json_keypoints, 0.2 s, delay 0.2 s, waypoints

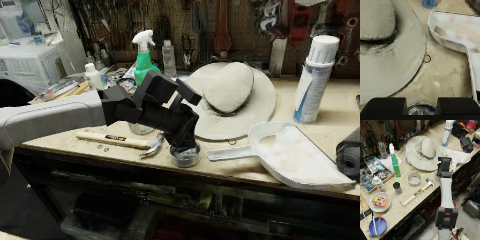R 425 -495 39, 50 -59 -64, -76 -65 0, 8. Camera -35 -620 468, 77 25 -58, 26 -96 -8
{"arm": {"points": [365.1, -424.3, 115.1, 435.8, -485.8, 38.9, 414.7, -503.7, 38.8]}}

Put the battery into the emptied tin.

{"arm": {"points": [366.3, -426.5, 101.4, 433.1, -489.3, 23.3, 417.9, -502.3, 23.3]}}
